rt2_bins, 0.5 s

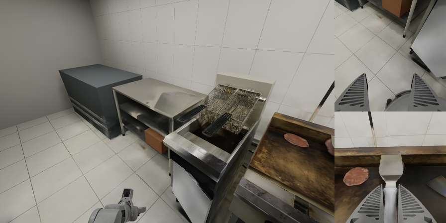R 517 -883 116, 59 -51 -62, -67 -74 -3, 37. L 428 218 -224, 47 -1 -88, -1 -100 0, 119. Base. Camera 48 25 636, 86 1 -50, 1 -100 0

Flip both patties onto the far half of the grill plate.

0 87 162 127 126 122 148 255 128 128 128 128 128 128 3 128 128 128
